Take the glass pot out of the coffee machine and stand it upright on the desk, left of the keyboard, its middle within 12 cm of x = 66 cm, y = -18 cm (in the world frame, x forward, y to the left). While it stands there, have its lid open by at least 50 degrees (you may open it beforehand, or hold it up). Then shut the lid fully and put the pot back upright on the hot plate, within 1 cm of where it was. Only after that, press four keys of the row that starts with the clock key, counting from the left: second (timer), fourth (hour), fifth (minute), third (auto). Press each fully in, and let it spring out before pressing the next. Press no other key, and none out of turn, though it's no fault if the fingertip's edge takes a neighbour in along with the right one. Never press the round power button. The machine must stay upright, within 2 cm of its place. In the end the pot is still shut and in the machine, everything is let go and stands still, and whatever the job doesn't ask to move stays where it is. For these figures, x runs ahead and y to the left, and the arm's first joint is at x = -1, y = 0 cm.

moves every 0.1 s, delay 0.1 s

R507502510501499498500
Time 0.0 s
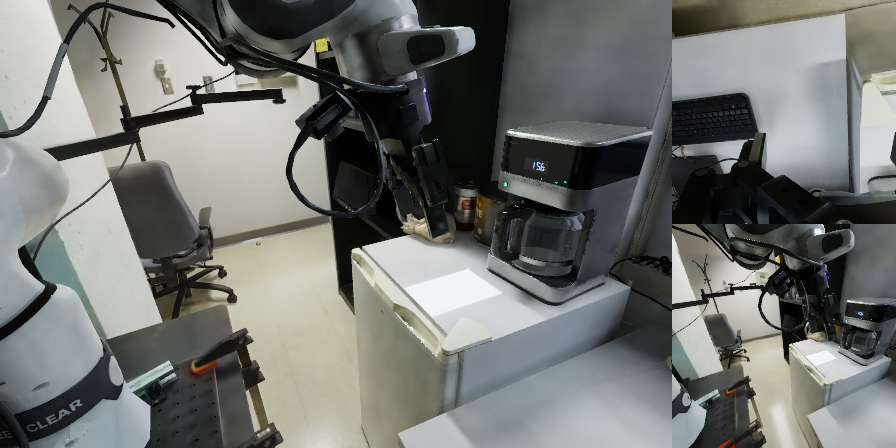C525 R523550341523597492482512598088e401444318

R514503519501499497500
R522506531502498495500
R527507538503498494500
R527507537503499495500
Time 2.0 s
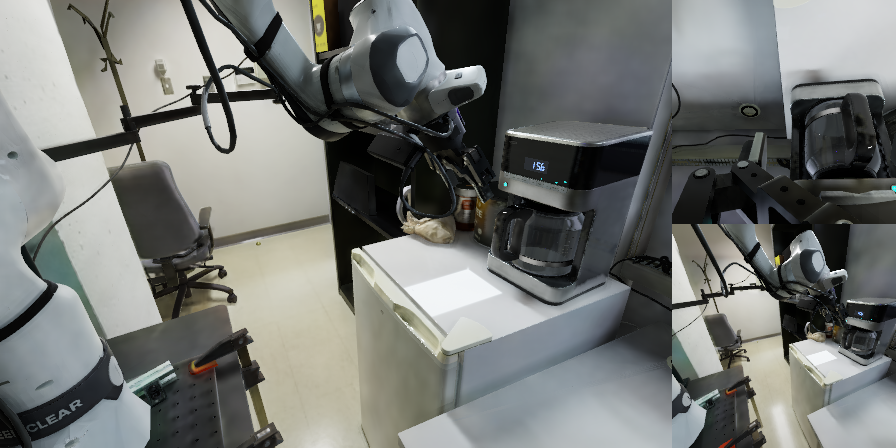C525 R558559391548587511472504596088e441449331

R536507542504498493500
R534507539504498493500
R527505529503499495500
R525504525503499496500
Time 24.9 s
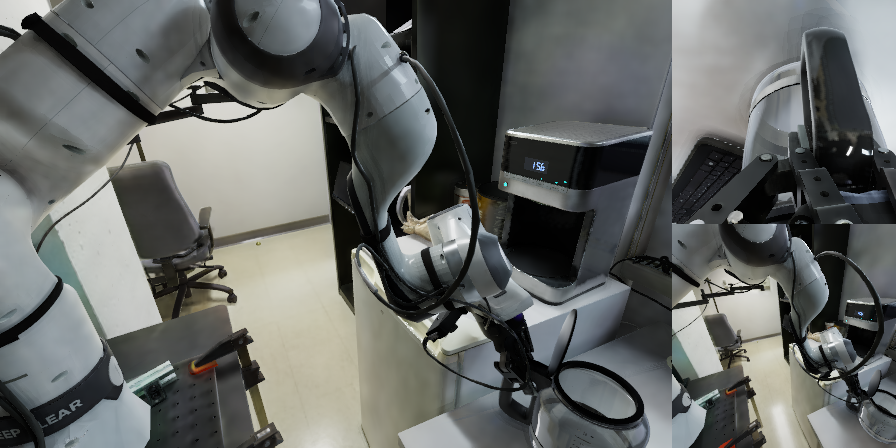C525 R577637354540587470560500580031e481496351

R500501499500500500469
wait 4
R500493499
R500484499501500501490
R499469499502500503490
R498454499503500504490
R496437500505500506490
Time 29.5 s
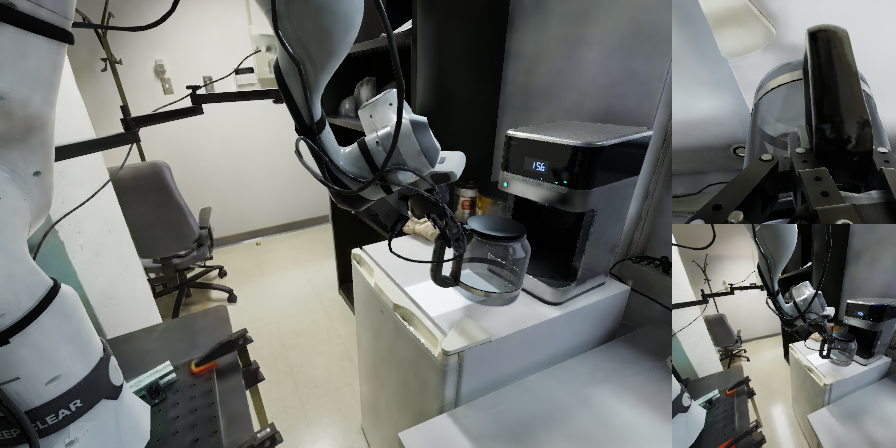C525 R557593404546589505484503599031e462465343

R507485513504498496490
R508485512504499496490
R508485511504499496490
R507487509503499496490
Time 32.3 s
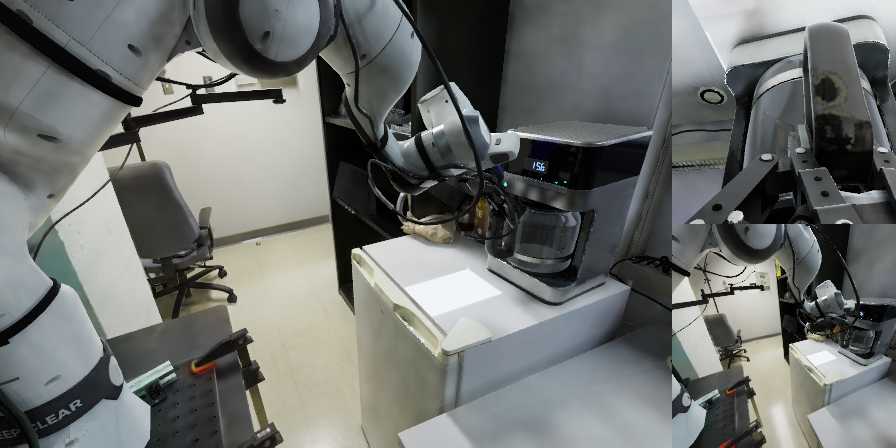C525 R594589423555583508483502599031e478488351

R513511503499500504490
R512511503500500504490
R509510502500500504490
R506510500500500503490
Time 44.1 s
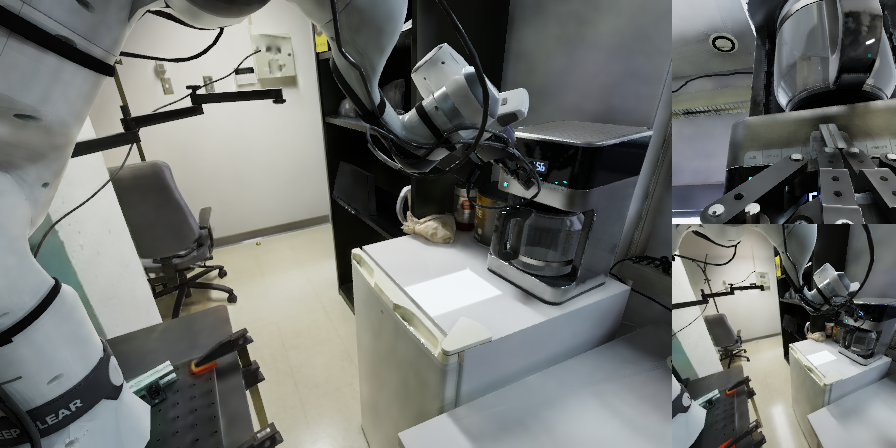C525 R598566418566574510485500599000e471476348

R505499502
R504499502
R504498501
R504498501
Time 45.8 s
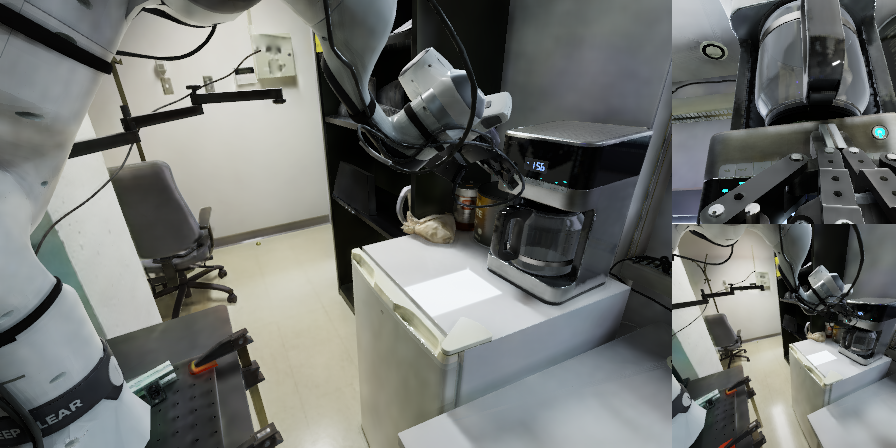C525 R592568423565575512483500599000e469475350

R503494502
R505495503
R505497503
R505499504
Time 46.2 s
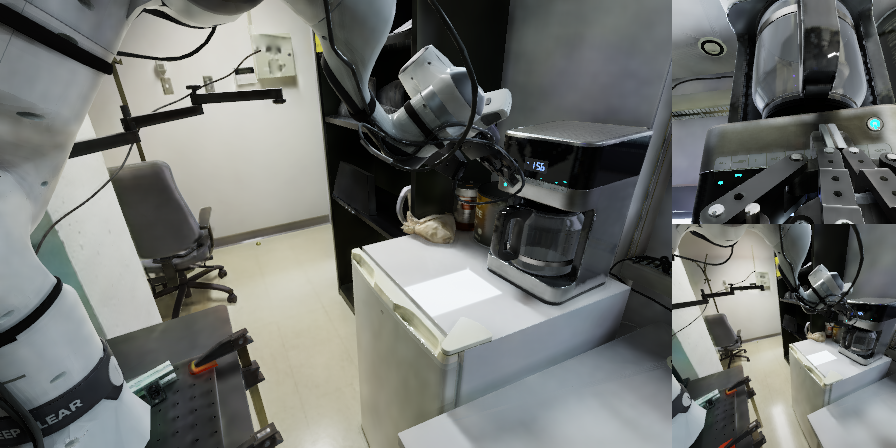C525 R594566424566574511484500599001e469476351

R504500504
R504499503
R503499503
R503499502
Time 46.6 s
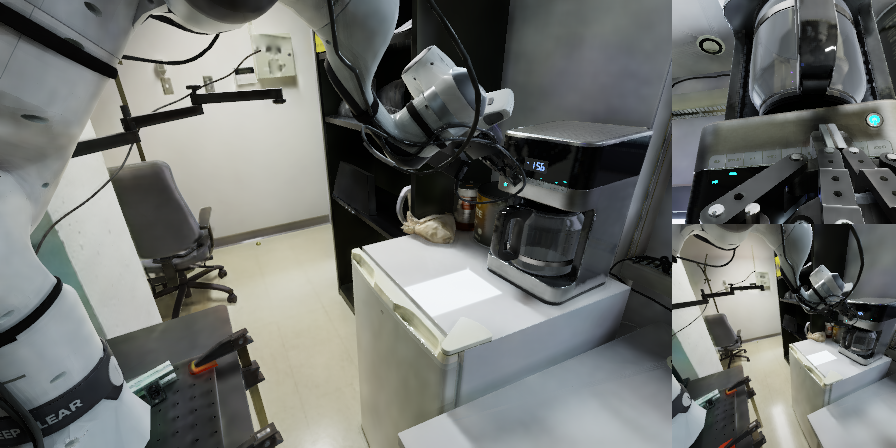C525 R595566425566574511484499599001e470477351

R504499502
R503498502
R503498502
R503498502
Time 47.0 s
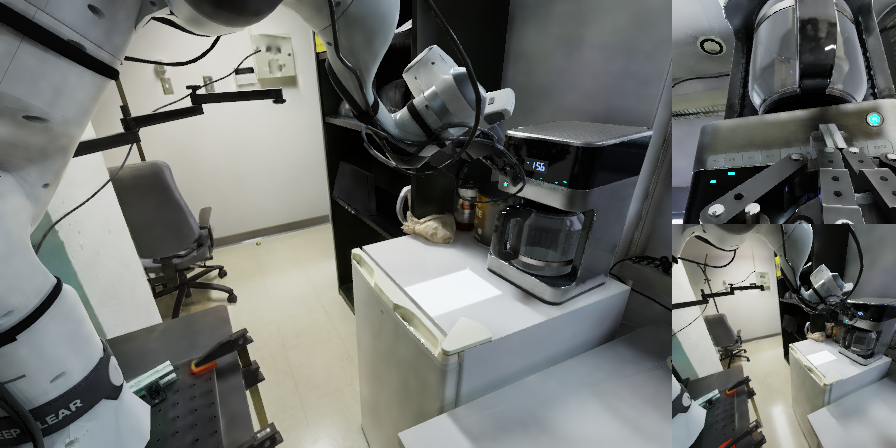C525 R596566425566575510484500599001e470478351

R503498502
R503498502
R503498502
R503498502
R503498502
R490498496
R477498490
R464494484500500499533
R452489478500500499533
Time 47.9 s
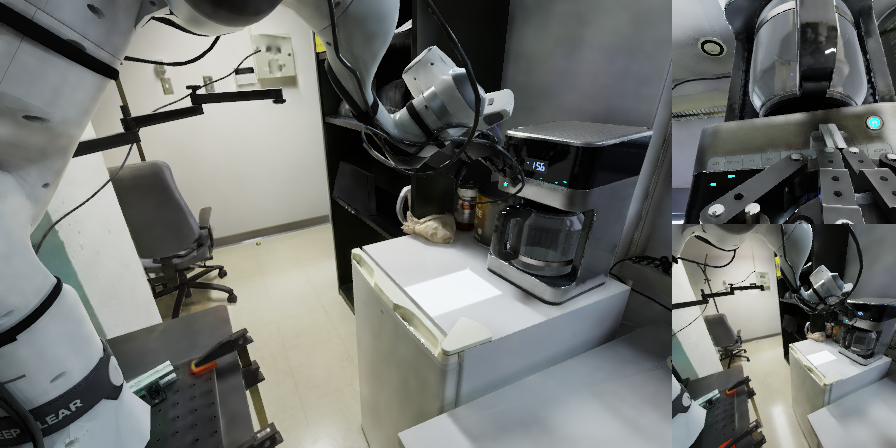C525 R594567425566575510484500599002e470477351

R451484476501500499529
R447472473501500499540
R445463470502501500540
R447458471502501500540
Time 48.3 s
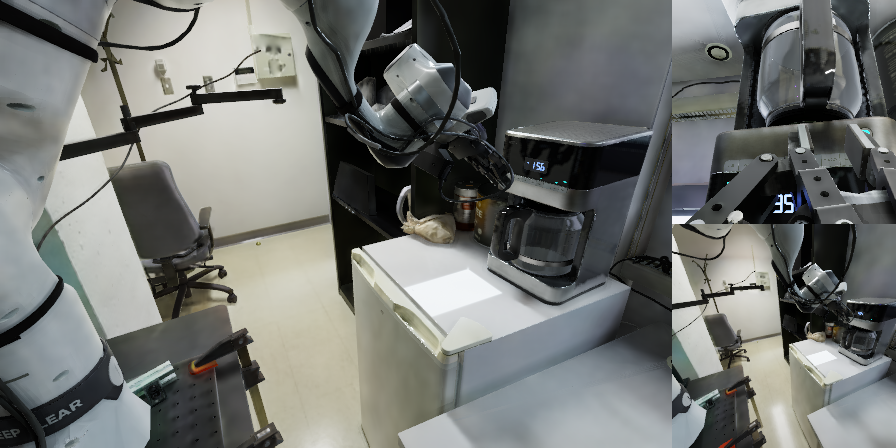C525 R585564422566574510484501599036e463469350

R450457473502501500540
R460469478501501500539
R469483483501501501530
R476494487501501501520
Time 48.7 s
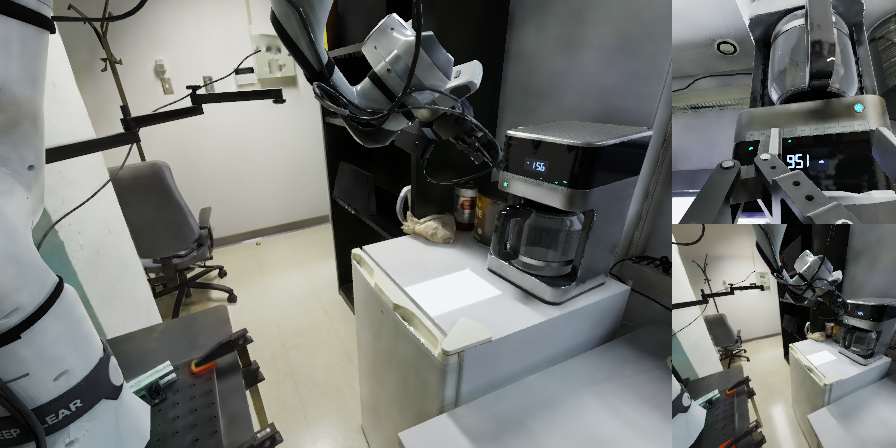C525 R577553418567574510484501599072e454460345

R481500489501501501511
R484501491
R486499492
R488497493
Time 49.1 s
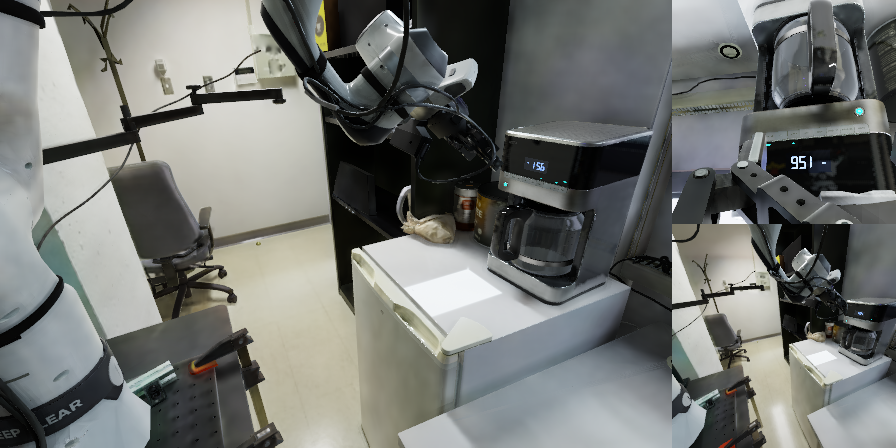C525 R574553416566574510484501599088e452458344

R491497495
R495498497
R498500499
hold
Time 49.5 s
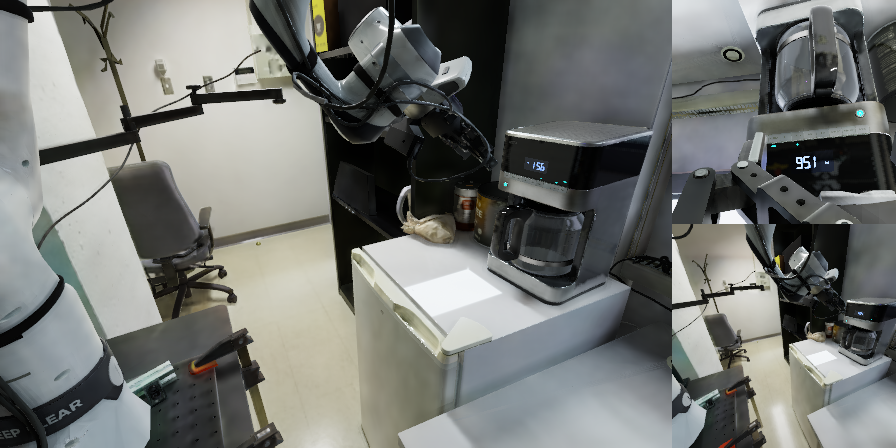C525 R571552414566574510485500599088e450456342

R502502502
R503501502
R503501503
R503501502
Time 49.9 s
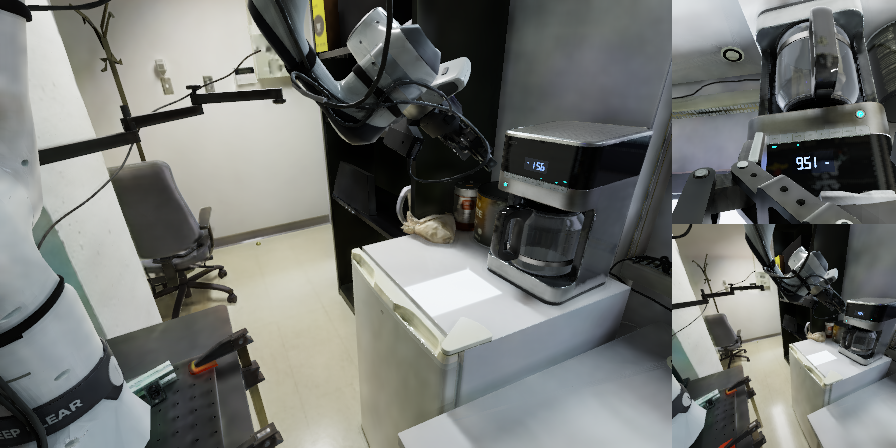C525 R571552414566574510484500599088e449456342

R503501502
R503501502
R503501502
R503501502
R503501502
R503500502
R503500502
R502500502
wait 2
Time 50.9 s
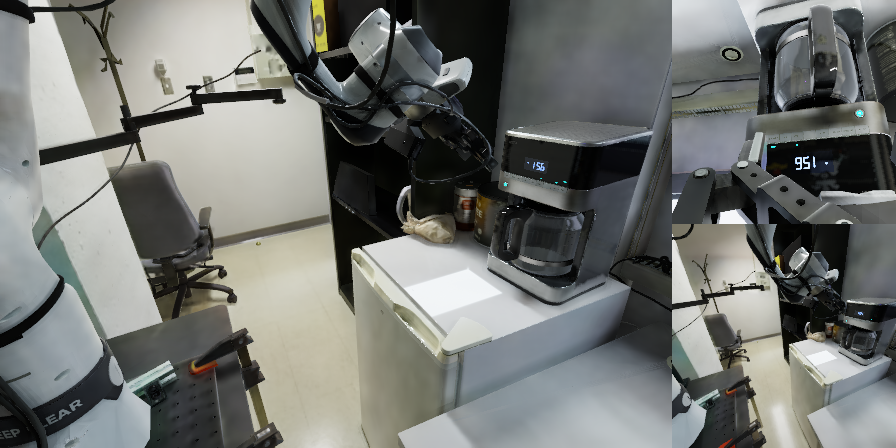C525 R572552415566574511484500599088e450456343

hold
hold
hold
hold
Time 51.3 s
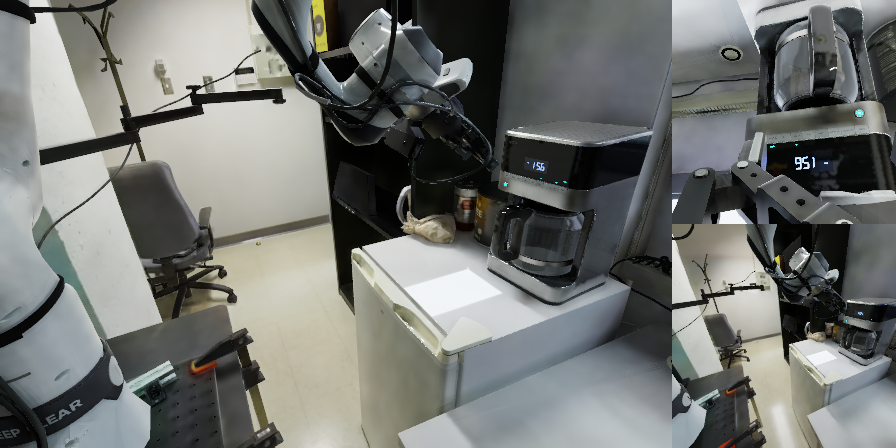C525 R572552415566574511484500599088e450457343

hold
hold
hold
hold
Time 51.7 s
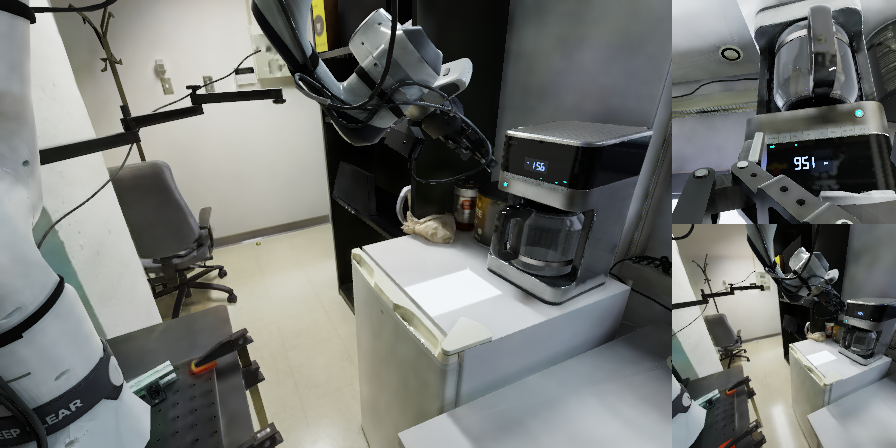C525 R572552415566574511484500599088e450457343

hold
hold
hold
hold
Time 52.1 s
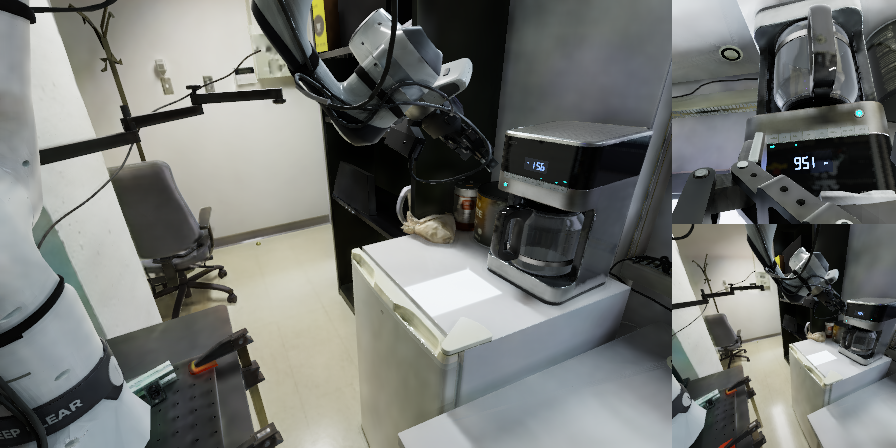C525 R572552415566574511484500599088e450457343

done
